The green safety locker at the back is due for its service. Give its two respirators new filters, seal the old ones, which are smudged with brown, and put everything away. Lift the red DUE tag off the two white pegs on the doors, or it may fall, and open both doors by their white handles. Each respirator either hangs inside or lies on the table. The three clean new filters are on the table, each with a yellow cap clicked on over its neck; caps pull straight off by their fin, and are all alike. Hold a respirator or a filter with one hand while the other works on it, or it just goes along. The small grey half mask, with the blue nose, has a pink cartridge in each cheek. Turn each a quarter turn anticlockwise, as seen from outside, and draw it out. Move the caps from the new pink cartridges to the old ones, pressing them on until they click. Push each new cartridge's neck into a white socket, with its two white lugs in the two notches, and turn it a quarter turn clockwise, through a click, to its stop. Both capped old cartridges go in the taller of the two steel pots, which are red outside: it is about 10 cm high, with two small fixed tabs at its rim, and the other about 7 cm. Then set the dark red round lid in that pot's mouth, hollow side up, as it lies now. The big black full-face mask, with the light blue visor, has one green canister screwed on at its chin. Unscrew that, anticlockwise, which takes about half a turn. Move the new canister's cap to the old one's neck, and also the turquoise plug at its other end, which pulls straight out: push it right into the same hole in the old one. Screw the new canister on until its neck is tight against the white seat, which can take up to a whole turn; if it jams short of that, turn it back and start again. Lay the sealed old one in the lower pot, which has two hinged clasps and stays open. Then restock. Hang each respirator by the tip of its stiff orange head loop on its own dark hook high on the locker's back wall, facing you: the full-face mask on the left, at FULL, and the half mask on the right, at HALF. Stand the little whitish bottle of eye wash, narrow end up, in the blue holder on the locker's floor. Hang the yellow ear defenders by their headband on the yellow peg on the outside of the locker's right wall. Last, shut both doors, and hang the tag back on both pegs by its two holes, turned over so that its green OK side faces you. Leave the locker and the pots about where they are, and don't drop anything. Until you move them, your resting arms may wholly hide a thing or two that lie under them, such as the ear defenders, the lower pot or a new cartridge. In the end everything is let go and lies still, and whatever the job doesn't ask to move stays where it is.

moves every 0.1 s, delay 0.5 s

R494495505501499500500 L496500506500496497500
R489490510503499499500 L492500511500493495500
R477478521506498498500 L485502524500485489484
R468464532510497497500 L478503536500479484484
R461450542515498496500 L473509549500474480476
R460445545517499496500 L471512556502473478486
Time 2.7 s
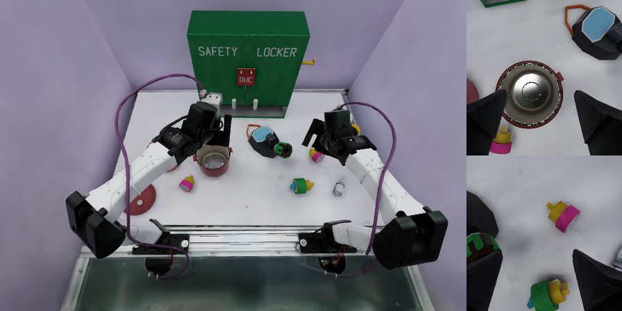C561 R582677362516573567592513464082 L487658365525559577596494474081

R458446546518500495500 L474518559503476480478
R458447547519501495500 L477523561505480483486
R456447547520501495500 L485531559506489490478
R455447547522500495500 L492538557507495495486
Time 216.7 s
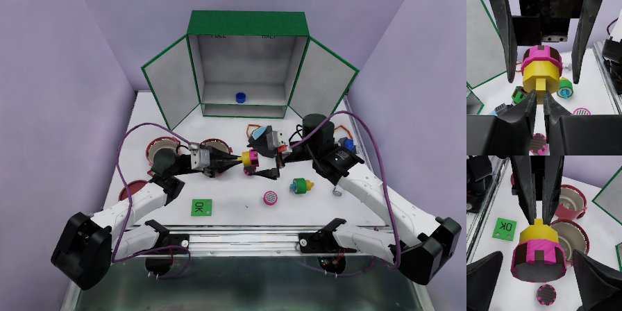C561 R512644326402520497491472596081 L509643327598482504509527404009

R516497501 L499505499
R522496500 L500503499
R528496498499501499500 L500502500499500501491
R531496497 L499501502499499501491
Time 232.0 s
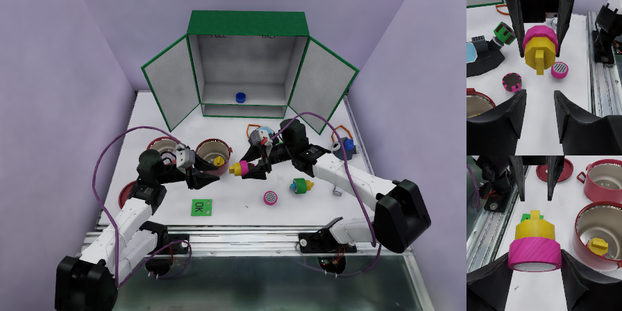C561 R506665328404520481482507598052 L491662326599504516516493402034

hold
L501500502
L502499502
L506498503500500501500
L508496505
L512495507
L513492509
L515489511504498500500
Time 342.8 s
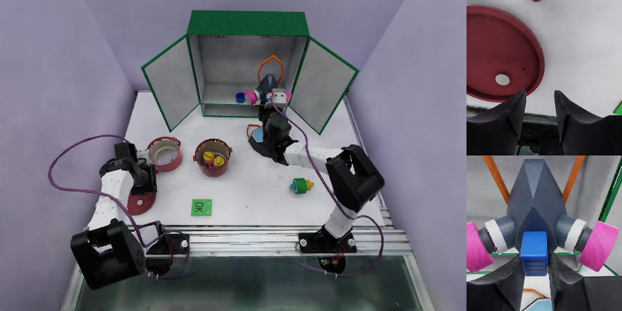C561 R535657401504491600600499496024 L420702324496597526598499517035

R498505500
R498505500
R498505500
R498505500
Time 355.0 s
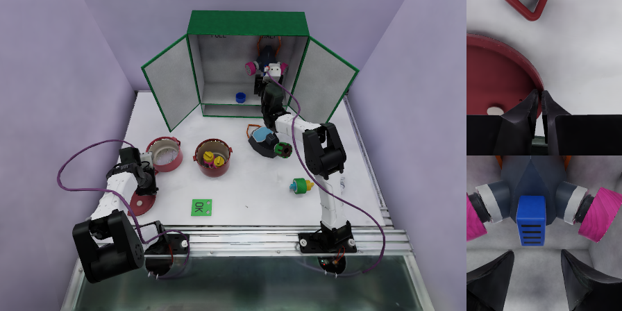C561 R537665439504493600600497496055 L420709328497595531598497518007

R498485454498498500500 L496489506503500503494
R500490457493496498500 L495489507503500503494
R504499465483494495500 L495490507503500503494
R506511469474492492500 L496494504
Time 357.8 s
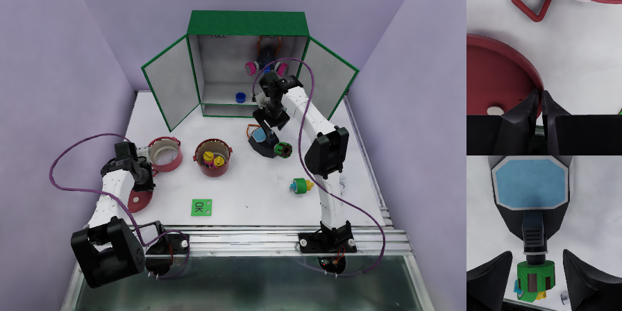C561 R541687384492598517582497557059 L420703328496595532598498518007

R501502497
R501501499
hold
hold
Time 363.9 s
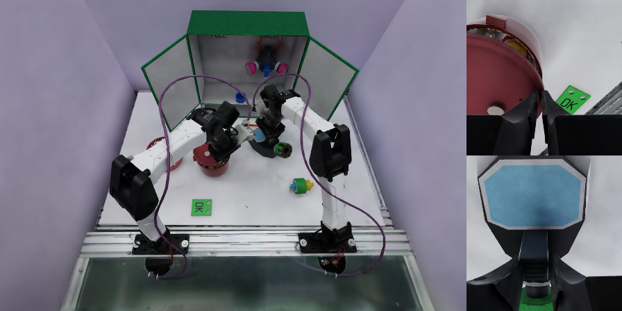C561 R541701382488598516582501557026 L493683347527595513551497414007

L501507501
L501505501
L500505501
L500505501
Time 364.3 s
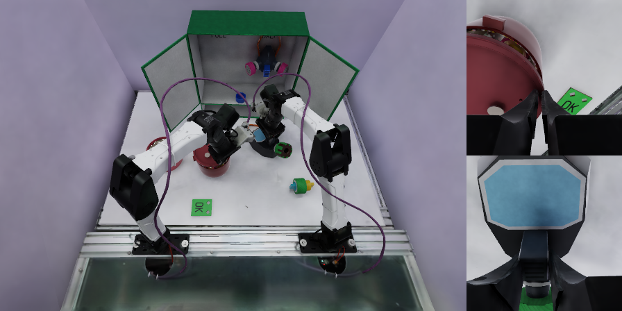C561 R541701382488598516582501557026 L493685347527596513551497414007

L500505500
L500503500
hold
hold
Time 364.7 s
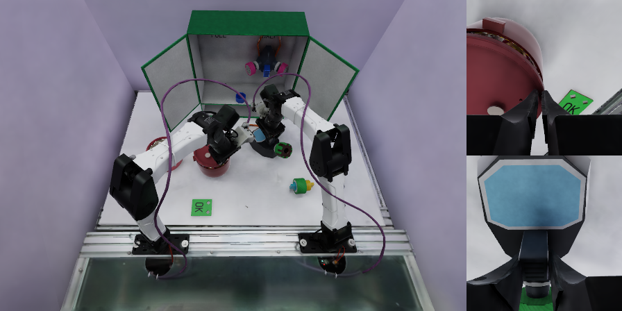C561 R541701382488598516582501557026 L493686347527595513551497414007

hold
hold
hold
L500501500
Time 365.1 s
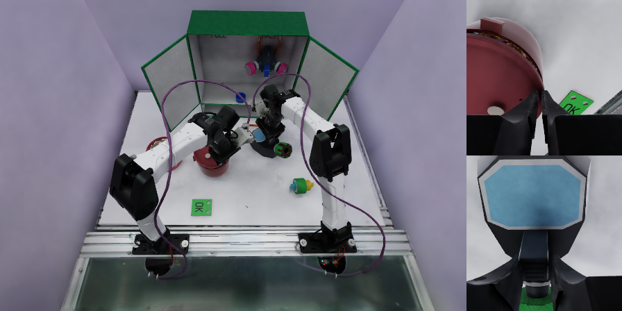C561 R541701382488598516582501557026 L493687347527595513551497414007

L500502500
L500504500
L501506500
L501507500
L501507500
L502507501
L502507501
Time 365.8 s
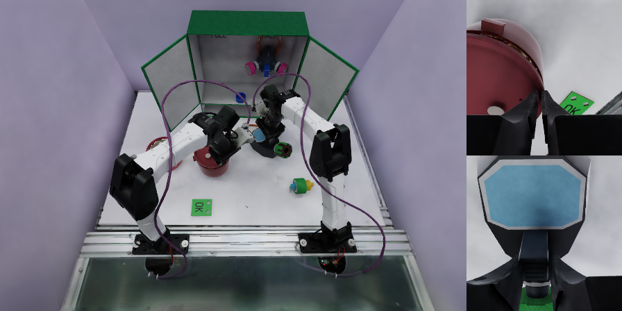C561 R541701382488598516582501557026 L493687347527595513551497414007

L502505501
L502505501
L502503501
L502502500
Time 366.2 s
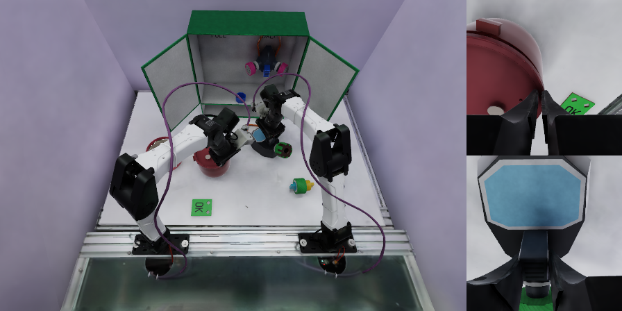C561 R541701382488598516582501557026 L493689347527595513551497414007

L502502500
L502502500
L502502500
L502502500
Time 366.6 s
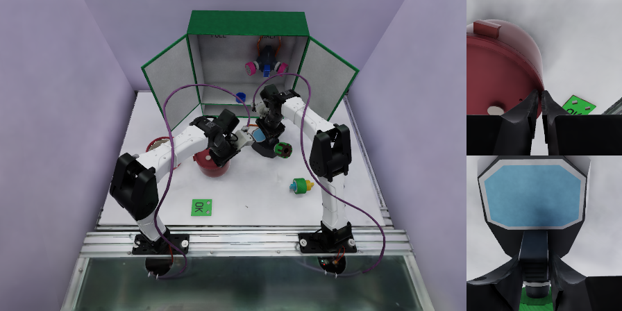C561 R541701382488598516582501557026 L493691347527595513551497414007

L502502500
L502502500
L501501501
L501501501
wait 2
L501501501500500500516
L501501501500500500516
L501500501500500500514
L498498498
L498496497
L498497497
L498497497
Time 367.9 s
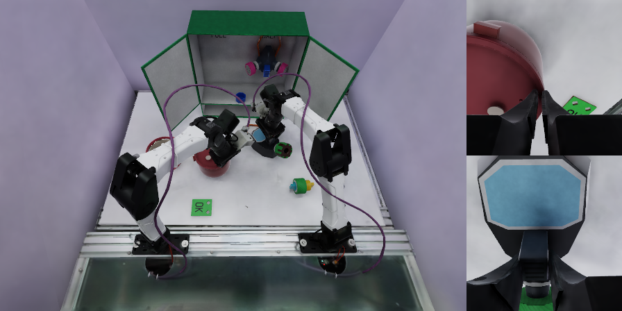C561 R541701382488598516582501557026 L493692348527595513551498414014

R500494500 L497493497
R500488500 L498488497
R500476499 L498479497
R501464499500501501490 L500469498
R499454497502503505490 L499461500503498497500
R498446495505505510490 L496458498503496495500
R495446489507509516490 L492460493506489491512
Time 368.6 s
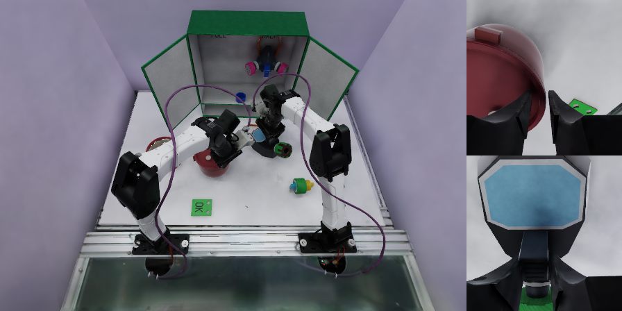C561 R541701382488598516582501557026 L493692348527595513551497414021

R495440485510512521490 L491460490509484486512
R493436484514514525490 L491464489514479480520
R489435489517515527490 L492471490517476477512
R483439494518516529490 L497477496521475476520
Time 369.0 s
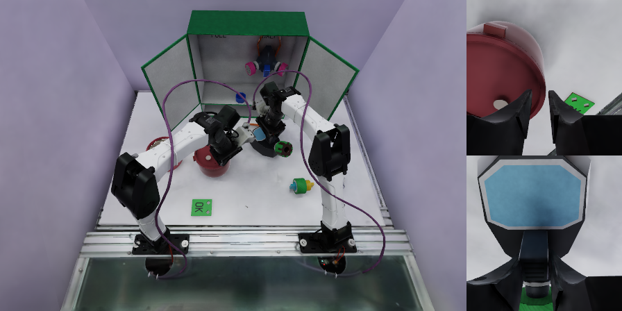C561 R541698382487598514583503556026 L493686348527595513551498414021

R481443497518516530490 L501479503525474475513
R480445498518516531490 L505481509529475476520
R480443499519516532490 L508480511532477476512
R478439500520515532490 L511476514535478476520
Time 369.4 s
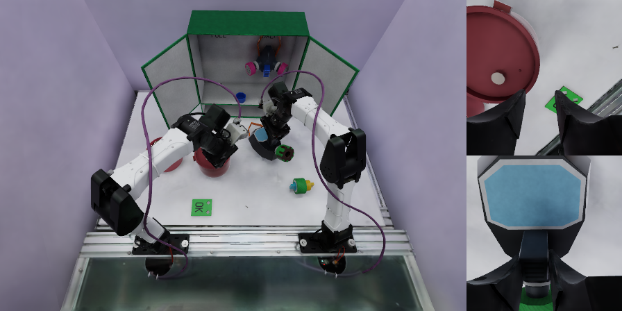C561 R541691374476596517588514546026 L490677343535590524561497421040

R476435502521514533490 L511472515537478476512
R476433503522514533490 L512466513539478476511
R476433503522514534490 L511460510539477476500
R477431502523515534490 L510452501538477474500
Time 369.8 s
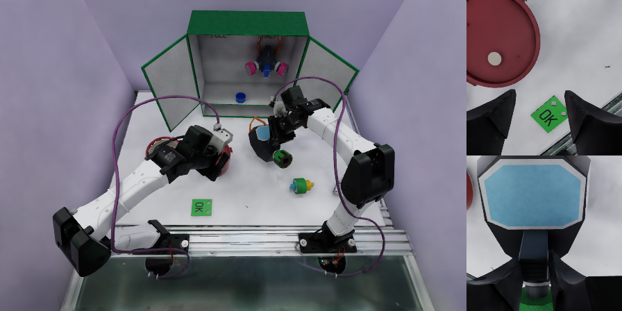C561 R540684367462588529590529532026 L486675338544576548576498435063

R477429502523515534490 L507446493537476471500
R477425502524515534490 L507439481532478467500
R476422503526515534490 L505434474527480464500
R479421504526516534490 L505427472519486462500
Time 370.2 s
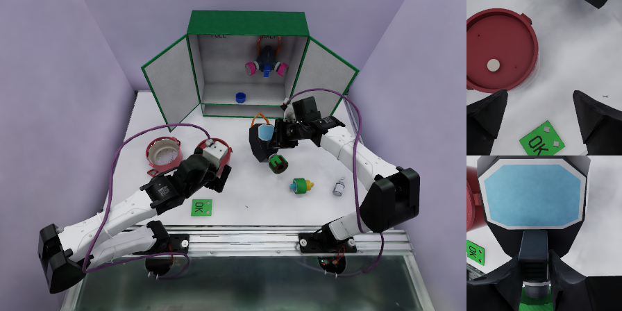C561 R538677362451575544587545520026 L489674336547550573583504444079

R482419504526518534490 L505427472513492461500
R485417504527519534490 L506432481509496465500
R486413504527520535490 L509441488507500471500
R489411503528520536490 L507455499505499480500
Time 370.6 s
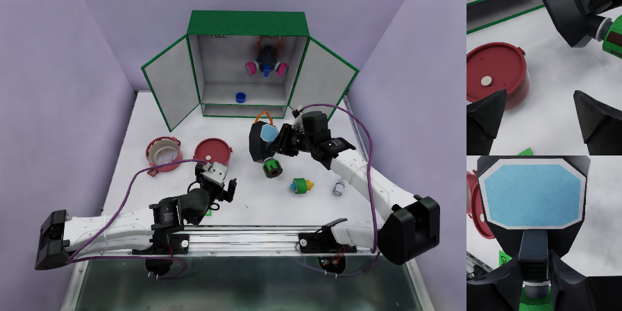C561 R535672356444560558577563510026 L497665328547514587588503452080

R491408503528521538490 L507461505504499485500
R494406501528522539490 L505470506503500489500
R497403500527524540490 L505480505503500494500
R500400499527525541490 L504486502502501496500
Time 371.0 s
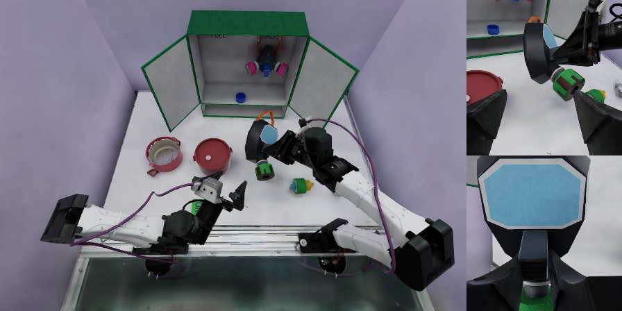C561 R531667350443543570564576505026 L503648318546487588586484452080

R503399498526526543490 L505488500502502497500
R508400497525526544490 L504488500502502497500
R512403497523525545490 L504489500502502497500
R515411499520523541490 L503490500502501498500
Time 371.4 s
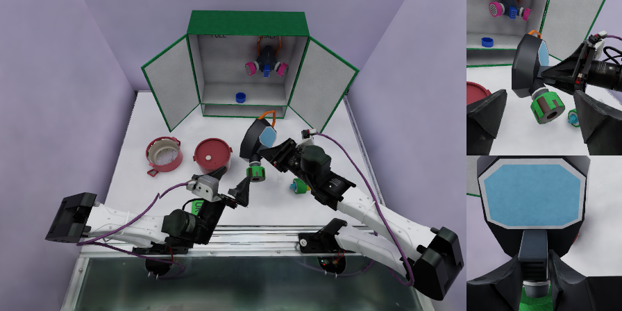C561 R526662346447526581550586505026 L504640319543479588584474453080

R518419500517520538490 L502494500
R520428501514515532490 L501497500
R520436501512511527490
R519444500510508522490
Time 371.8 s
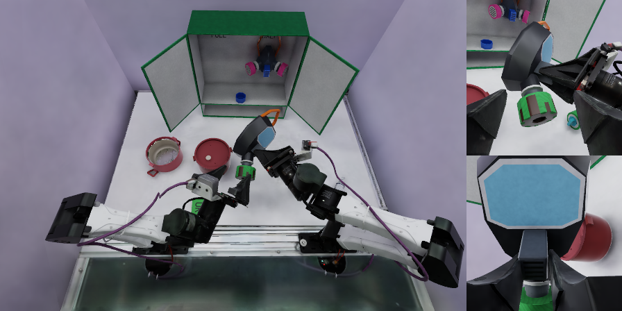C561 R522654342455508589537592511026 L505639319543478588584474453080

R514450498509505518490
R511455497508503516490
R509456496508502515490
R508457496508501515490
